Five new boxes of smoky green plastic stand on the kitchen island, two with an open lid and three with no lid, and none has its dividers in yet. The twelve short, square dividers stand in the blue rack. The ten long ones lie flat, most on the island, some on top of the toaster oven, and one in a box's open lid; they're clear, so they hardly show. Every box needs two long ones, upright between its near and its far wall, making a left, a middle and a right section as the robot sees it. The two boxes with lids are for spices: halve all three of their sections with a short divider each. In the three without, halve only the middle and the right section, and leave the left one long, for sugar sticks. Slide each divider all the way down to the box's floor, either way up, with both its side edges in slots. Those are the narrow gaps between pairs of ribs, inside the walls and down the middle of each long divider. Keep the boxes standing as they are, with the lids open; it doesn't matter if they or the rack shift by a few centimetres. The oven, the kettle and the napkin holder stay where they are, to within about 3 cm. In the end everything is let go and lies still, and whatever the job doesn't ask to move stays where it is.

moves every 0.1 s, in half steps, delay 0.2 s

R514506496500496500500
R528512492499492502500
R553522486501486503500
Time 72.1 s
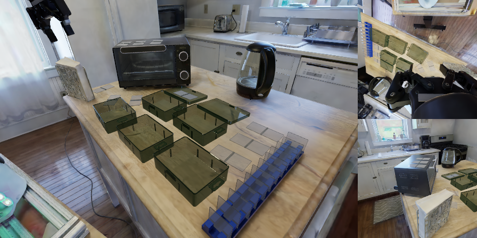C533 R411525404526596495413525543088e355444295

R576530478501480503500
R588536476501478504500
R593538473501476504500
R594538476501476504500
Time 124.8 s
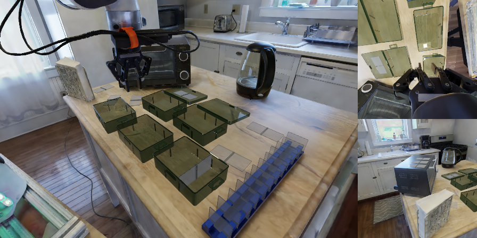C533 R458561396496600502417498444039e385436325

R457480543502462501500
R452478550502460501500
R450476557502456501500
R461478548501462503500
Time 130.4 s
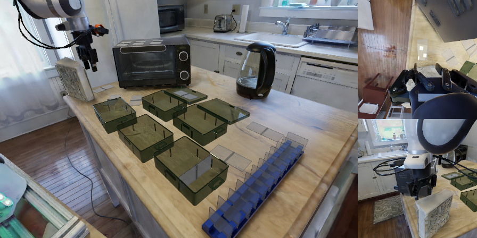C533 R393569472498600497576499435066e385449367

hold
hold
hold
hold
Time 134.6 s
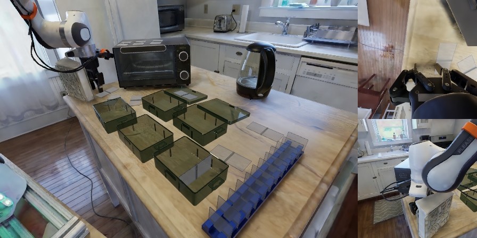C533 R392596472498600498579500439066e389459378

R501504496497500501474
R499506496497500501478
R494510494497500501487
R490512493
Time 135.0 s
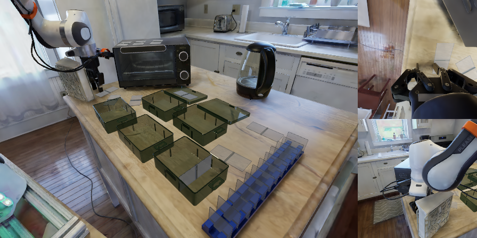C533 R394595472498600498579500438044e389459378

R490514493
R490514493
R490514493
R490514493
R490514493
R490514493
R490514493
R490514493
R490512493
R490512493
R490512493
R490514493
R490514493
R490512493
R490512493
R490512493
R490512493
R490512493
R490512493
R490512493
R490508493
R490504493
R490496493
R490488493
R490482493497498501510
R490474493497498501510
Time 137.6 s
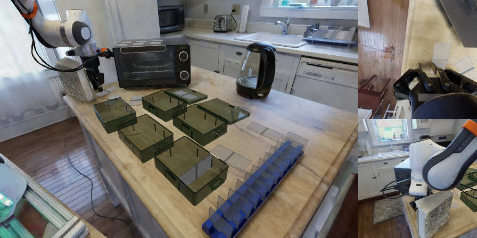C533 R394594472498600498579500438040e389458378

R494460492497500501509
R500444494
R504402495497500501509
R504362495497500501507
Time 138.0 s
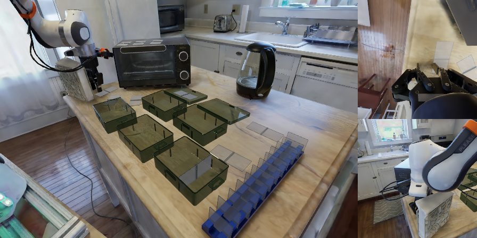C533 R392594472498600498579500439052e389457377

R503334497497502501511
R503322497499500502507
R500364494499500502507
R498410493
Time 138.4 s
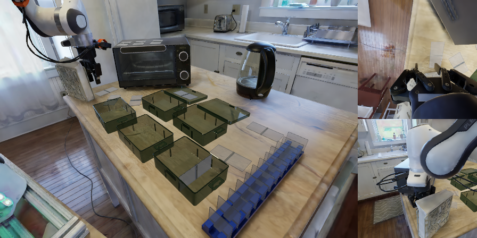C533 R393578472499600497579499438064e388453372

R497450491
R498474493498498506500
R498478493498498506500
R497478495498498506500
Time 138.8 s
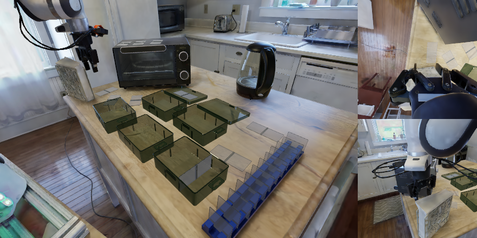C533 R393570472500600498579499438066e386449367

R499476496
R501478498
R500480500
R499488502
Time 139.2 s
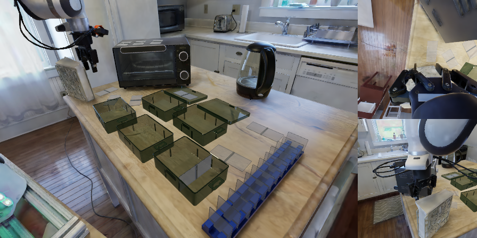C533 R392569471498600497579500438066e386449366

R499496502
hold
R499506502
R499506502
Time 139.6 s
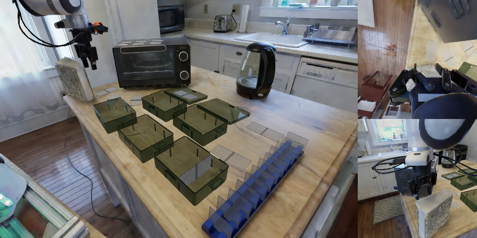C533 R393566471498600497579500439066e386448365

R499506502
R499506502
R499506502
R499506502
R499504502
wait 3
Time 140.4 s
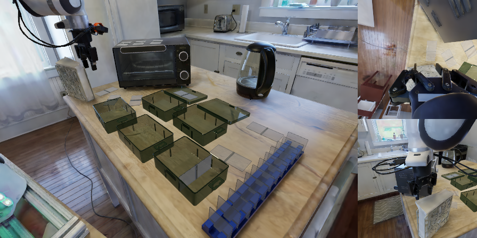C533 R392567471497600497579500439066e386449366

hold
R501510504503500499500
R502520507506500496500
R501536509506500496500
R502548507506500494500
R504558501504500495500
R507562498504502495500
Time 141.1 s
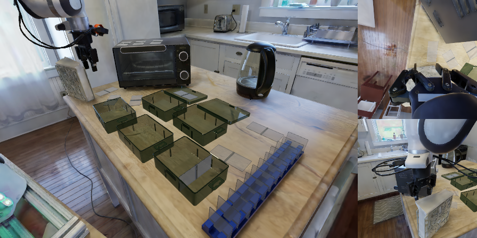C533 R392570472497600498579501439066e386450367

R509562497504502493500
R511560497504502493500
R511558497502502492500
R511556497502502492500
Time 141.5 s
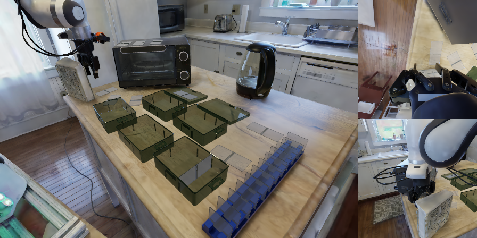C533 R391579472497600499580502440066e387452371

R511556497502502492500
R509556497502504492500
R509556497504504493500
R509554497504502493500
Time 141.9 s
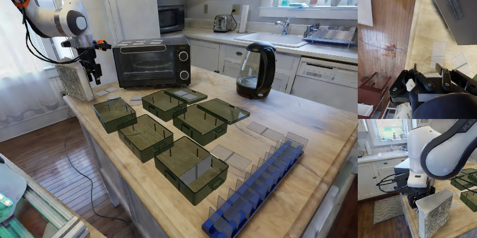C533 R392587472497600498580501440066e388455375

R509544497504502495500
R509536497502502494500
R509522497502502492500
R511510499502502492500
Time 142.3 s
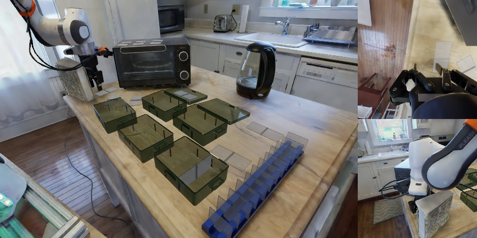C533 R391595472497600498580502439066e389458378

R504502508504502493500
R500502513504502493500
R493502523504502493500
R488504530502502492500
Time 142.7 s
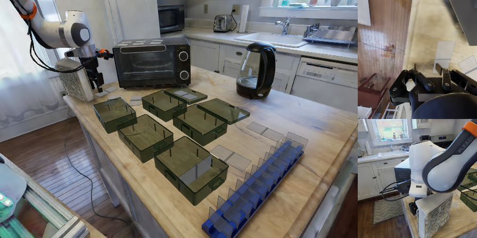C533 R391595472497600498580502439066e389459379

R486504536502502494500
R486504537502502494500
R488504538500502494500
R486504536498502493500
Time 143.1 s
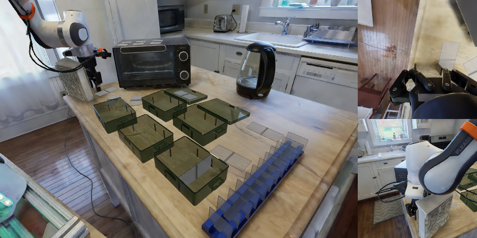C533 R387595476497600500580503440066e388460380

R486504536498502493500
R486504536498502493500
R489504534498502493500
R489504534498504493500
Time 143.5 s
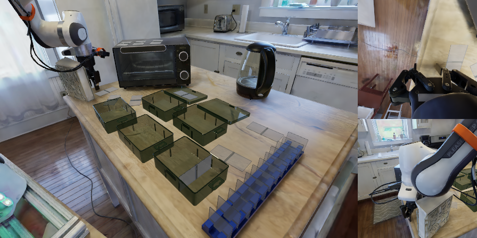C533 R384595481497600500580503440066e387463383

R496504524498504493500
R503502516499502491500
R510496507499502491500
R514488502499502491500e503498497
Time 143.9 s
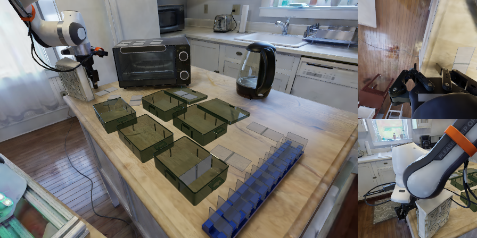C533 R381596485496600500580503440066e386465385

R515478499498502493500e505490491
R516470497500502494500
R527462481
R538456468499502496500
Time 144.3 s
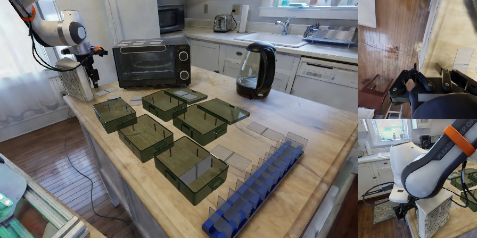C533 R381595486498600500580502440066e386465385

R544454455
R542458448
R534462448
R524470451
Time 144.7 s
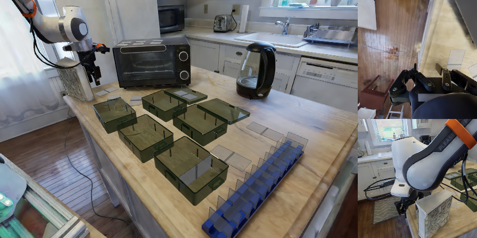C533 R386590485498600501579502438066e388463383

R519462454
R519454454
R515458461
R509466465
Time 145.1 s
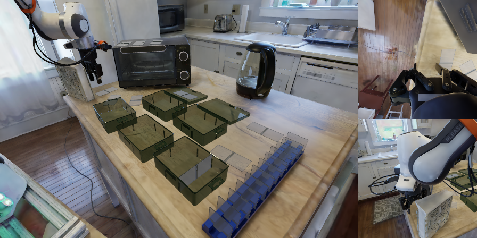C533 R390587482498600500579501438066e388460380

R503478470
R501488471
R500492473
R503490478
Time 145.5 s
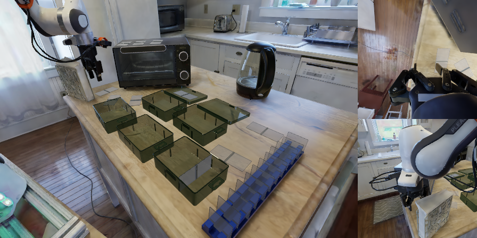C533 R391584480499600500579501439066e388458377

R502490486
R502492492
R501496498
hold
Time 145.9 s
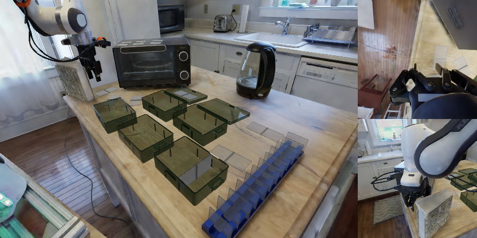C533 R391583477499600500579500439066e388456375

R501504504
R501504504
R501504504
R501504504
R501504504
R501504504
R501504504
R501504504
R511506499494502492492
R521508492488502486492
R540510481478502472481
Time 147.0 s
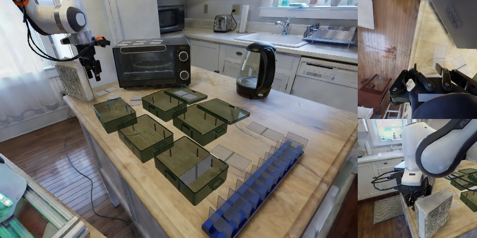C533 R391582477500600499579500439064e388456375

R551512479472504464486
R557512480467506458476
R559514481466506455485
R562514484467506454473
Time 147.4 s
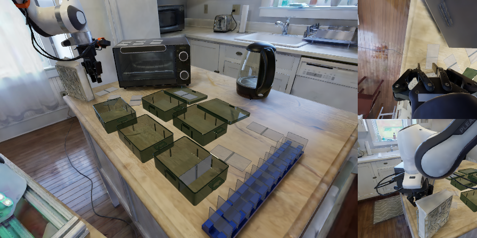C533 R397584471513598486579481441044e386458377

R564514485467506454481
R563514487469504454477
R560512490472504455486
R547508498480504464487
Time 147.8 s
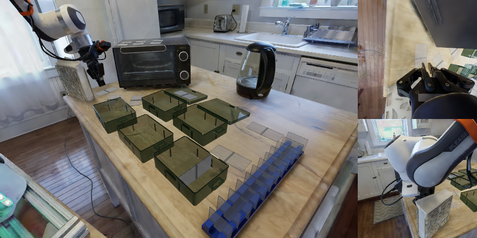C533 R405586465532589468572455447017e383463383

R534512505486504472492
R524514510490504478500
R520512511495504482500
R515512513499504485500
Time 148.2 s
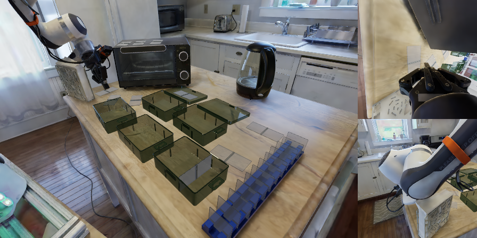C533 R410589462542581459566442453000e381469388

R512512514500502487500
R510510514502502488500
R508506515502502488500
R508506515503502490500
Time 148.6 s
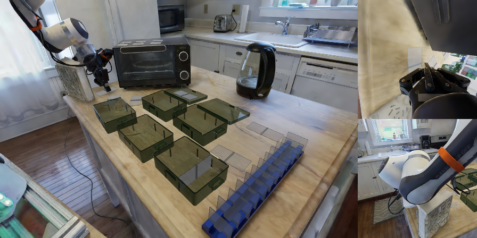C533 R411592462544579457565439453000e381472390

R506508514503502490500
R508506515503502490500
R506504514503502490500
R505504516503502490500
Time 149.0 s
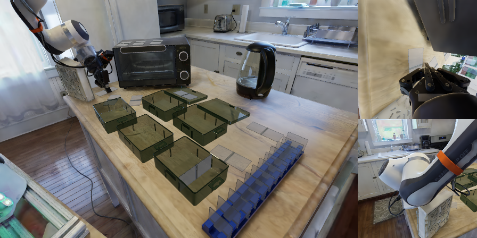C533 R412593462544579457564439454000e380473391

R503502516503502490500
R503502516503502490500
R504502514503502490500
R503502511502500492500
R501502509
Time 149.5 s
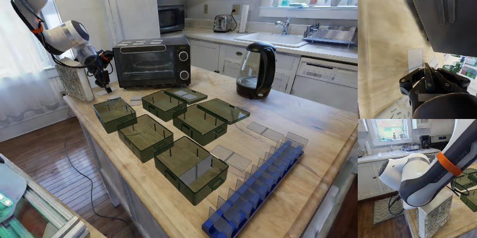C533 R412593463545578457563438453000e380473391

R503502505
hold
hold
hold
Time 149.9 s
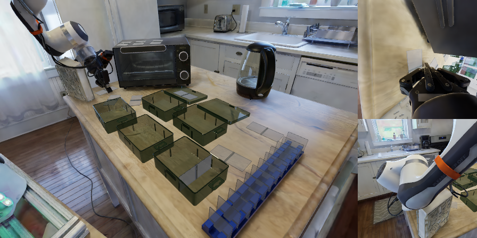C533 R412593464547577458561437452000e379474392

hold
R500496500
R500496500
R500496500
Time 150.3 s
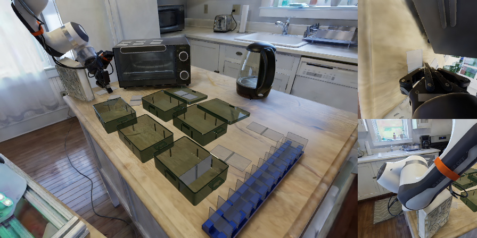C533 R412594464547577458561437452000e379475392

R500496500
R500496500
R495496503
R490496505
R482498511
R474498517
R467500519
R462502519
R460504519
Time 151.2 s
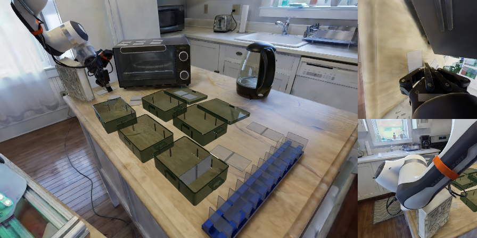C533 R411593466548578460562438452000e378475393

R460506519
R458508518
R458508518497506501500
R458510518497506503500
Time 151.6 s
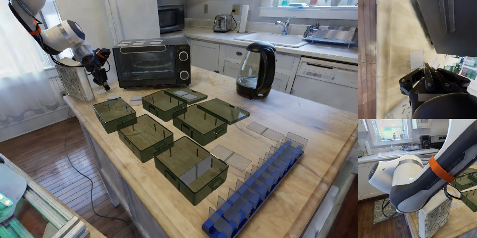C533 R407592470549578460562437453000e377477394

R458510518497506503500
R465510512497506503500
R473510506497504503500
R480504498497504503500
